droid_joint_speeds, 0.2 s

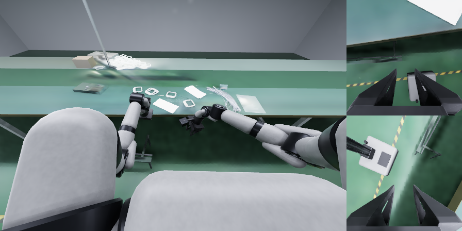R joints -30 34 -48 -98 -24 14 -75, 472 -39 61, -15 33 -93, 91 41 -1, 43. L joints -12 14 -1 -98 10 83 -7, 576 242 67, 36 -3 -93, -10 -100 -1, 42. Torso joints 680. Base. Camera 65 62 622, 70 0 -72, 2 -100 1

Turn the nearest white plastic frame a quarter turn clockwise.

[0.00, 0.00, 0.00, 0.00, 0.00, 0.00, 0.00, 0.53, 0.00, 0.00, 0.00, 0.00, 0.00, 0.00, 0.00, 0.54, 0.000, 0.049, 0.007, -0.02]
